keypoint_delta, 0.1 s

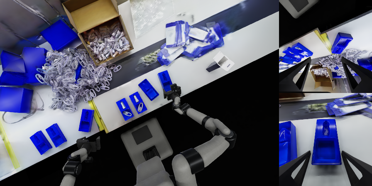R 231 1043 151, -26 64 72, 94 1 33, 88. L -307 904 -199, -1 93 38, -100 0 -2, 89. Camera 1079, 0 99 11, 100 0 0

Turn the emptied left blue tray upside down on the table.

R500506498498502497507501499 L500500500496500500505500500
